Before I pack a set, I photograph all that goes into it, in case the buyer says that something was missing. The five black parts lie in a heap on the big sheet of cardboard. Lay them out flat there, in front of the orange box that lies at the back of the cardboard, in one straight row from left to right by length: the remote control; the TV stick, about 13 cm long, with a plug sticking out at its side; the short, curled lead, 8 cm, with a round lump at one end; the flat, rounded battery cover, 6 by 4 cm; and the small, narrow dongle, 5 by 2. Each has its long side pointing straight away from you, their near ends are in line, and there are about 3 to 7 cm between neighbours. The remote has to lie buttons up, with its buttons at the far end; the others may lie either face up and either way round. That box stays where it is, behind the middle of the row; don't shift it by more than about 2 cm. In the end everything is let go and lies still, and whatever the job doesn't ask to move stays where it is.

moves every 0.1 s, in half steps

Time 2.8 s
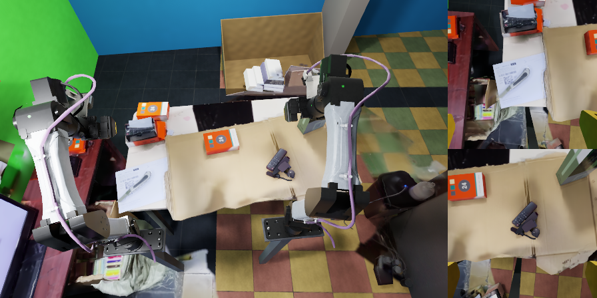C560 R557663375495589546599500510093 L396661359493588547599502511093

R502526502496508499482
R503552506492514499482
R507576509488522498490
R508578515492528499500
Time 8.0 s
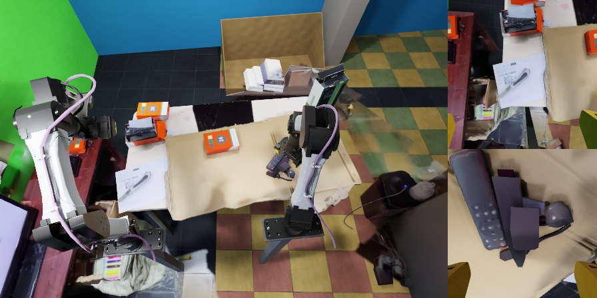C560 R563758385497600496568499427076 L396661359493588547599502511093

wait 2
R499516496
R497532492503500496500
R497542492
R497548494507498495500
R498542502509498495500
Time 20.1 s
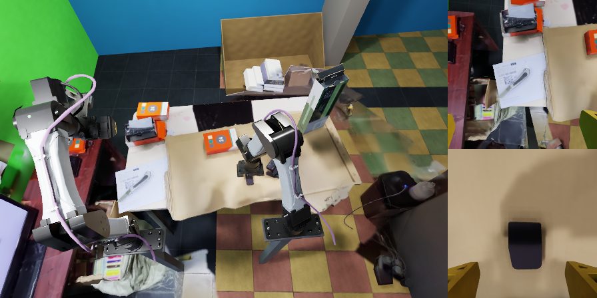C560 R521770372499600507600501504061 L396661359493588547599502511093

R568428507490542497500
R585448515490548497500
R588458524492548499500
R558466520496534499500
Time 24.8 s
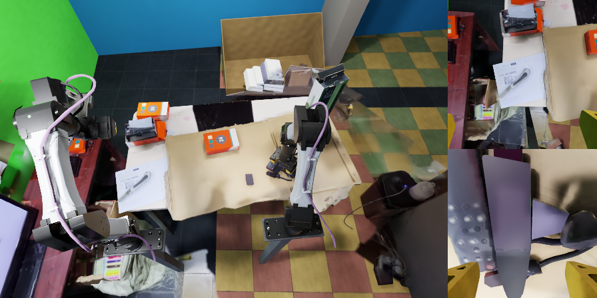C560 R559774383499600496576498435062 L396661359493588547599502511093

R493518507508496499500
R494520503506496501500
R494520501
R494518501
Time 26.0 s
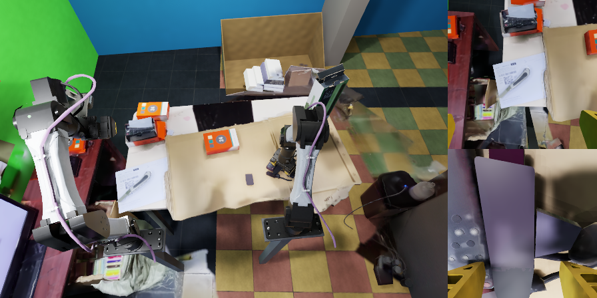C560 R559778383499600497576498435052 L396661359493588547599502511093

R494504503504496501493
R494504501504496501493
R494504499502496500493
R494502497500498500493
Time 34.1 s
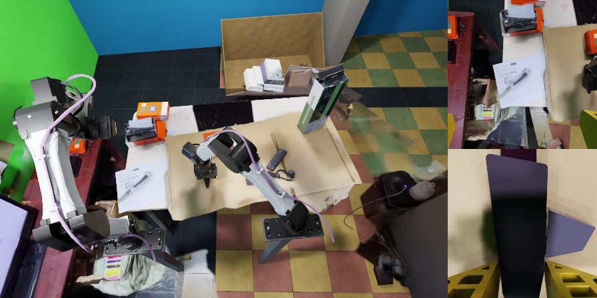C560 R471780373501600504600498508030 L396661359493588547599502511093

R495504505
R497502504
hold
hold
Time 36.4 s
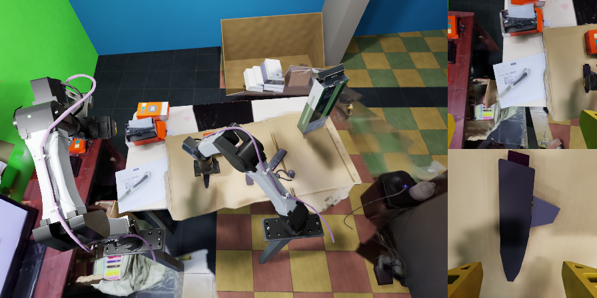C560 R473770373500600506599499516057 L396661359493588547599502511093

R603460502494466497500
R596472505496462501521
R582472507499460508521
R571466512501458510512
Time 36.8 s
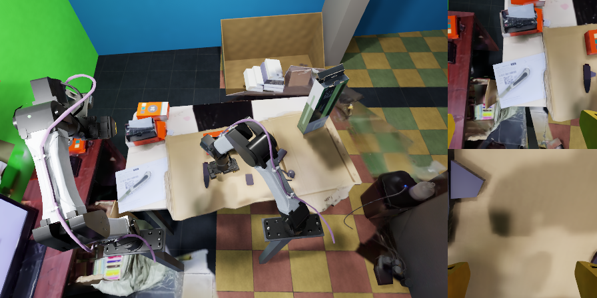C560 R492769372505600501595495532077 L396661359493588547599502511093

R567466515502458512500
R568468517502458514500
R571470512502458512500
R573472512502456512500
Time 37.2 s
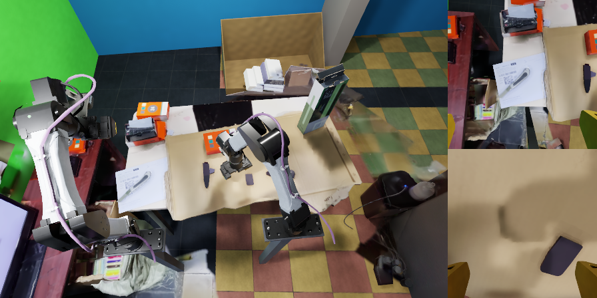C560 R508768373504600500586496550077 L396661359493588547599502511093

R571472512502456512500
R569474511502456512500
R571474510502456512500
R573476510503454510500
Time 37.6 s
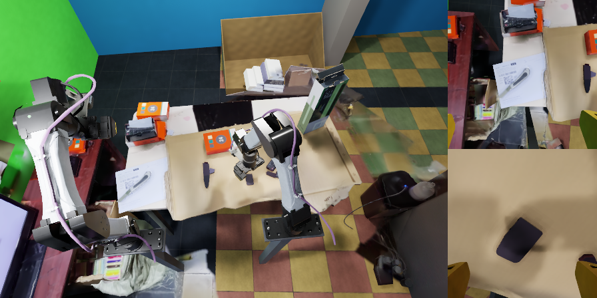C560 R522768374503600499575498566077 L396661359493588547599502511093

R572476508503456510500
R574476508503454510500
R574478506503454510500
R574478506503454510500
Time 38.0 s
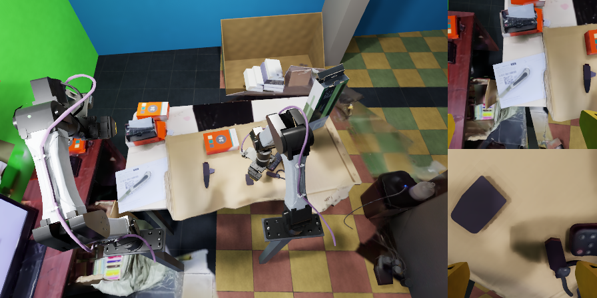C560 R536768374503600498562500579077 L396661359493588547599502511093

R574478506503454510500
R574478504503454508500
R574478504505454509500
R566478503505458509500
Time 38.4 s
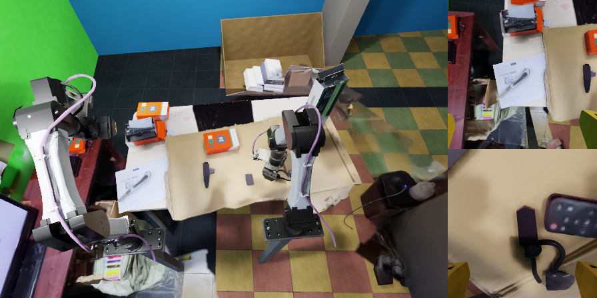C560 R550768375503600497546502589077 L396661359493588547599502511093

R556478502505462509500
R544478504505466507500
R534480503505472507500
R524480503505478507500
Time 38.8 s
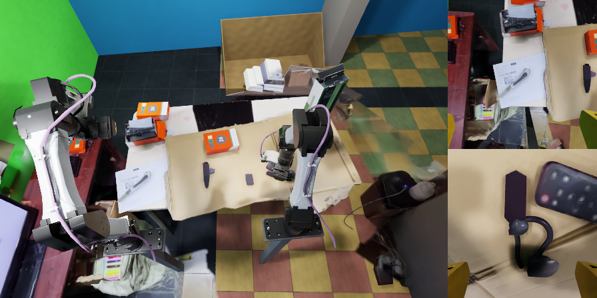C560 R558768375502600497532503595077 L396661359493588547599502511093

R522480503505482507500
R518480504505486507500
R516480504505490507500
R515480506505492507500
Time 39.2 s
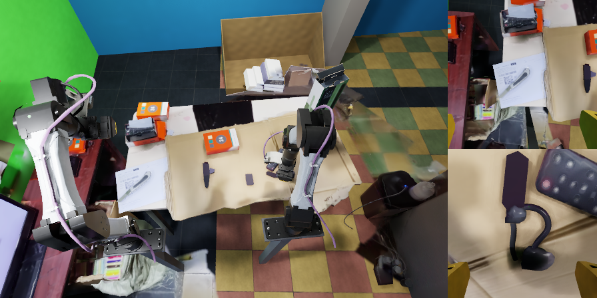C560 R562768375502600496525503597077 L396661359493588547599502511093

R515480506505492507500
R515480506505492505500
R511480508505494505500
R505480509505496505500
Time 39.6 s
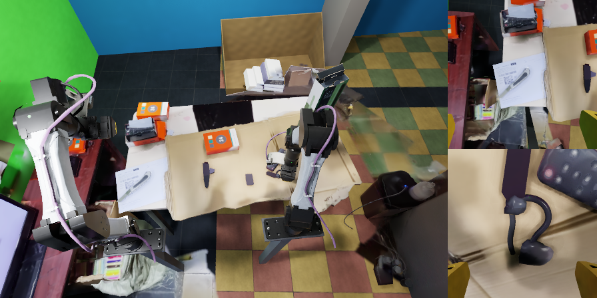C560 R564768374502600496521503598077 L396661359493588547599502511093

R501480508505500505500
R501480508505502505500
R501480508505502505500
R501480508505502505500
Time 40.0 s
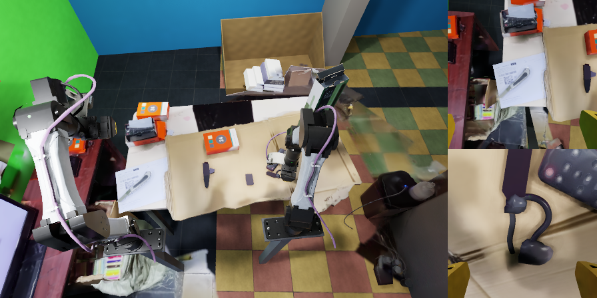C560 R564768375502600497520503598077 L396661359493588547599502511093

R499480508505502505500
R497484506503502504500
R494490499
R495498493
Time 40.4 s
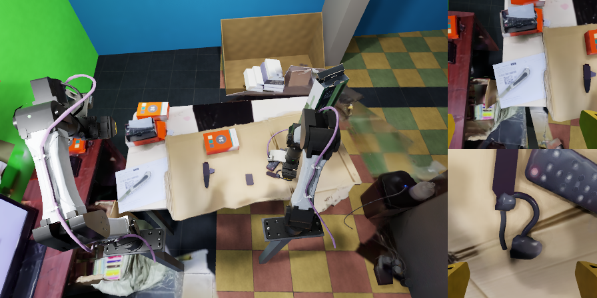C560 R565765377501600500521500598077 L396661359493588547599502511093

R495502491
R497500492
R499500494
R501500496
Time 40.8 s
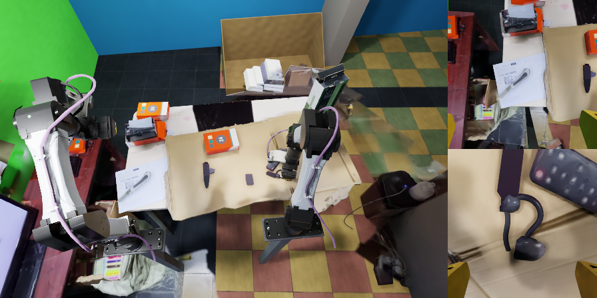C560 R564765376500600499521501598077 L396661359493588547599502511093

hold
hold
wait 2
R496520503
R491540505500498500500
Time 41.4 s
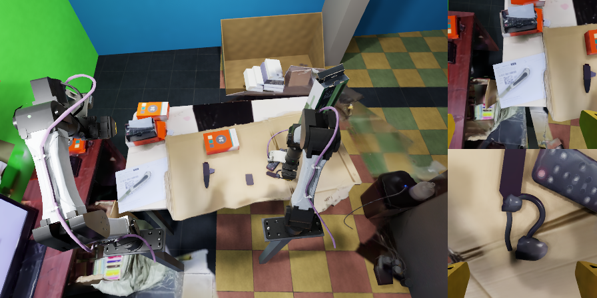C560 R564765375500600498521502598077 L396661359493588547599502511093

R491552505
R491562505
R493560505
R495552509
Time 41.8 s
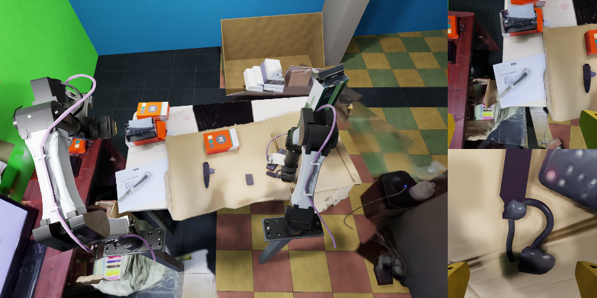C560 R564771375500600496521504598077 L396661359493588547599502511093

R496546512
R495542509
R495538507
R495536505
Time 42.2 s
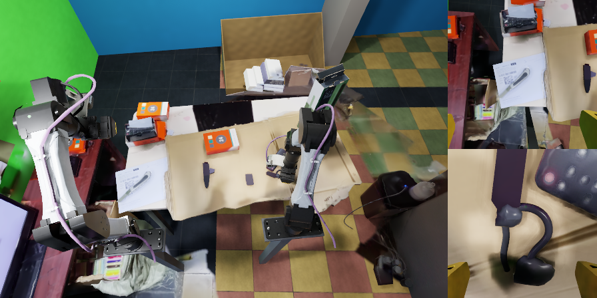C560 R564775375500600498521502598077 L396661359493588547599502511093

R495536505
R496536503
R494538501
R494538501
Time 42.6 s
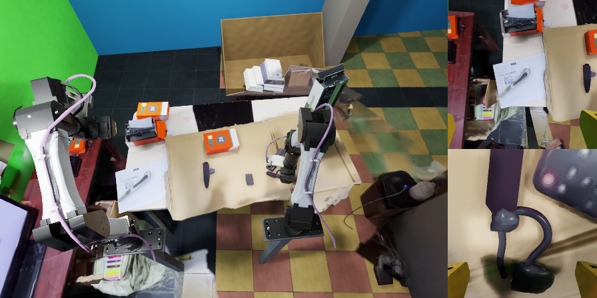C560 R564777376500600498521502598077 L396661359493588547599502511093

R494538501
R494536501
R494536501
R494536499
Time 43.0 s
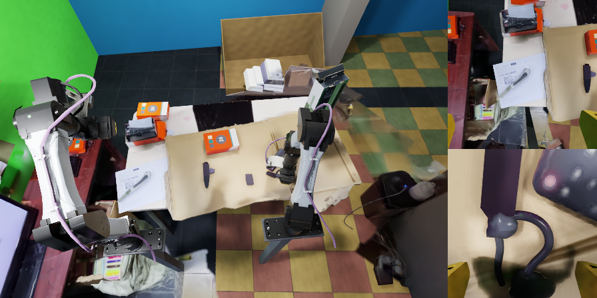C560 R564779376500600498521502598077 L396661359493588547599502511093

R494532499502498500495
R494528499502498500495
R494524499502498500493
R492524497500498500493
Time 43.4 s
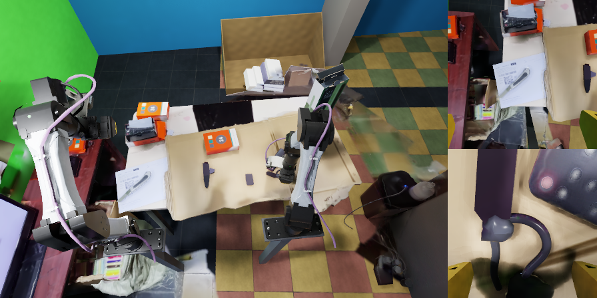C560 R564780377500600499521501598070 L396661359493588547599502511093

R493524495500498500493
R493524495500498500493
R495520495500498500493
R494512497500498500493
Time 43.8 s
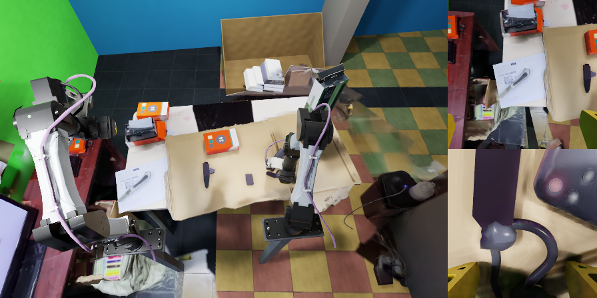C560 R564782376500600499521501598061 L396661359493588547599502511093

R494504499500498500493
R495504495498498500493
R495504493498498502493
R497504492498500502493
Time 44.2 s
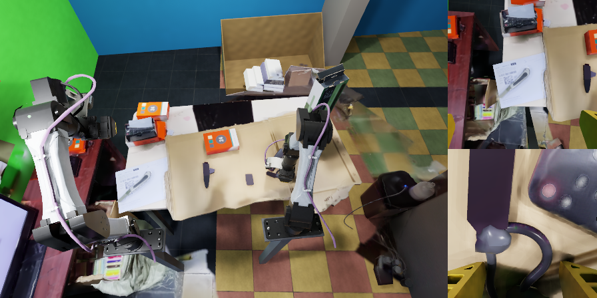C560 R564782377500600500520500598051 L396661359493588547599502511093

R497504492498500502493
R499504492498500502493
R499504492498500502493
R499504492496500501493
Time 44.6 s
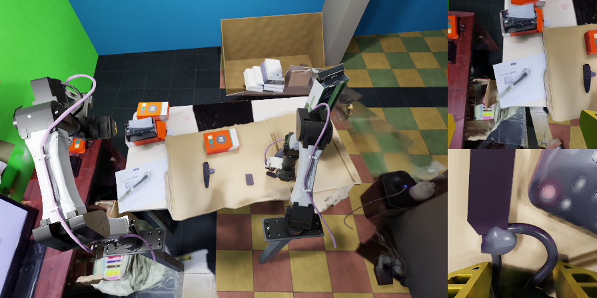C560 R564782377500600500520500598042 L396661359493588547599502511093

R499504492496500499493
R499504492498500500493
R499504492498500500493
R499504492496500499495
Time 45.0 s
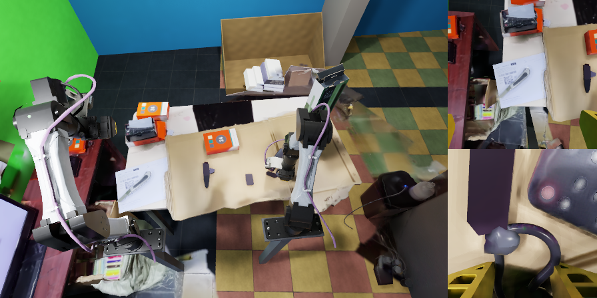C560 R564782377500600500520500598038 L396661359493588547599502511093

R499504492496500499495
R499494492498500500506
R499486492
R499464490
R499444490
R499424490
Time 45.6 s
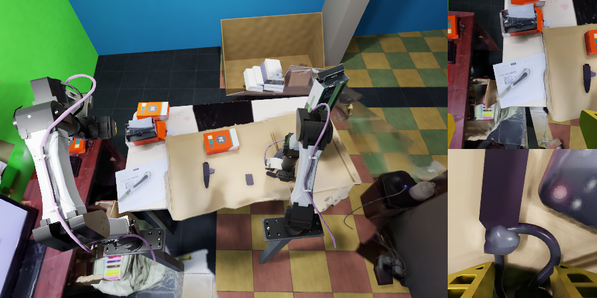C560 R563781375500600499520502598038 L396661359493588547599502511093

R502406500
R503422506
R502446498
R502468488
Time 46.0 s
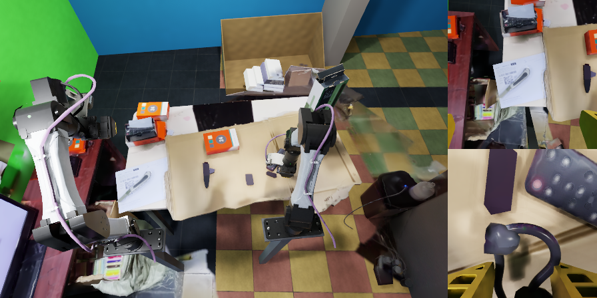C560 R563773377500600501520499598038 L396661359493588547599502511093

R502474488
R503474494
R502476498
R504480503
